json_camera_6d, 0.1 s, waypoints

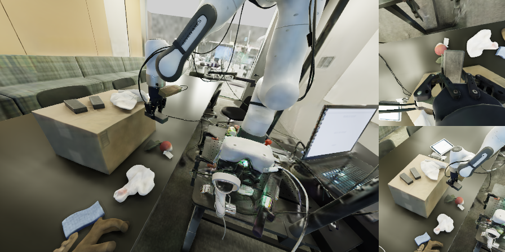R -182 -56 659, -14 83 54, -47 43 -78, 53. Camera 595, 15 -84 -53
{"arm": {"position": [-0.182, -0.056, 0.659], "rotation": [0.873, 0.363, -0.326, -0.466, 0.426, -0.775], "gripper": 0.053}}

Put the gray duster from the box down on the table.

{"arm": {"position": [-0.151, -0.017, 0.791], "rotation": [0.893, 0.347, -0.288, -0.424, 0.429, -0.798], "gripper": 0.013}}
